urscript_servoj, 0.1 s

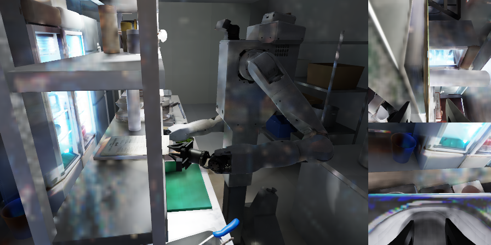R joints -2 3 15 83 -1 -30 -41, 637 -156 196, 77 -44 -45, -32 -89 32, 31. L joints -33 34 24 -113 128 38 3, 449 399 424, 85 -52 1, -1 0 100, 34. Camera 472 1241 856, -9 -94 -34, -100 10 0
servoj([-0.0421, 0.0565, 0.2592, 1.4471, -0.0162, -0.5174, -0.7200]) # right
rq_move(168) # right
servoj([-0.5811, 0.5860, 0.4196, -1.9739, 2.2426, 0.6603, 0.0461]) # left
rq_move(158) # left

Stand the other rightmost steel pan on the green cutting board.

servoj([-0.0344, 0.0682, 0.3034, 1.4520, -0.0541, -0.4965, -0.7189]) # right
rq_move(56) # right
servoj([-0.6183, 0.5831, 0.4478, -1.9797, 2.2384, 0.6769, 0.0556]) # left
rq_move(135) # left
